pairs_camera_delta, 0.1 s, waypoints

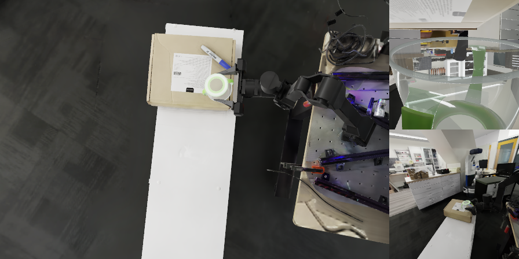R 80 -144 1384, -97 -6 22, -7 99 -7, 82. Camera 1530, 0 -7 -100

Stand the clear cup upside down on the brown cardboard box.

position x=+0 y=+0 z=+2 rotation rx=+0.8 ry=-0.1 rz=+0.1 grip=-4
